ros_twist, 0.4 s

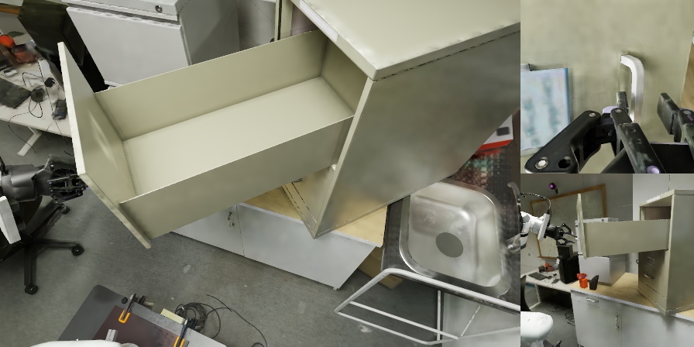R 366 34 537, 67 -61 -42, -31 28 -91, 35. Camera 168 -448 1099, 51 22 -83, 39 -92 -1

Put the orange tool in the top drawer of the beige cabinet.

twist: {linear: {x: -0.032, y: 0.036, z: 0.025}, angular: {x: 0.00, y: 0.02, z: 0.02}}
gripper: {position: 0.053}
